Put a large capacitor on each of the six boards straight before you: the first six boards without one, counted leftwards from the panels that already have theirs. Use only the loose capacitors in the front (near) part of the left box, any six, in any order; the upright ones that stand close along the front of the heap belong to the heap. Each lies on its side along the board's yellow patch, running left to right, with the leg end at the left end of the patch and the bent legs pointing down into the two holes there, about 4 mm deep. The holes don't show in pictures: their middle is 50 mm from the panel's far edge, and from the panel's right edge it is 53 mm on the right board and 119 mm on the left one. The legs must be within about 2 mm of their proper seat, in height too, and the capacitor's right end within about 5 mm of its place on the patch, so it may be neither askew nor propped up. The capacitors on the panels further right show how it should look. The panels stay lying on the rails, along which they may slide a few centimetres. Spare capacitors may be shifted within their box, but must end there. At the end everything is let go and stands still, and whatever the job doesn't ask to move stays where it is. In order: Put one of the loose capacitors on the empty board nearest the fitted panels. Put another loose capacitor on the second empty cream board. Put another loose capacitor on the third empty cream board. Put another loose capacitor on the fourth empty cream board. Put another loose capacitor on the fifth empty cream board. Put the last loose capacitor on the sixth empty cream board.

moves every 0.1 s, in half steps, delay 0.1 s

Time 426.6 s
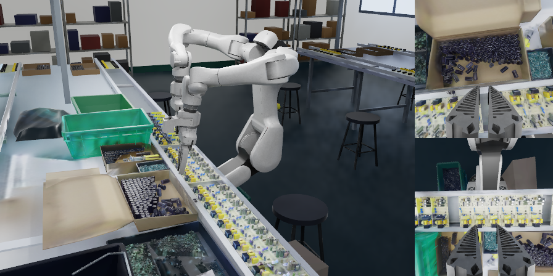C520 R469669712496600500533501406054e467576797 L474680636486599493482504598026e552562615

L448508545488562492500
L447518554491566490500
L455534556490566486500
L465544553490562486500
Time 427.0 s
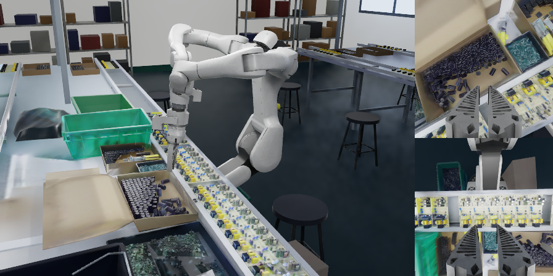C520 R469669712496600500533501406054e467576797 L461681645487599492524511596026e535559625

L469550553492558487500e425524563
L482560538494548485500e441514560
L477556528493544489500
L483536519498524495500
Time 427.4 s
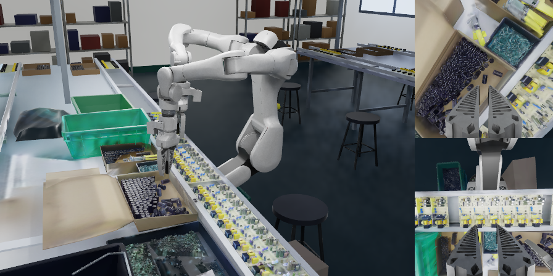C520 R469669712496600500533501406054e467576797 L453692653492599491562512577026e521563636

L494522511501508498500
L497512497e494484517
L499510496e493478521
L487496502
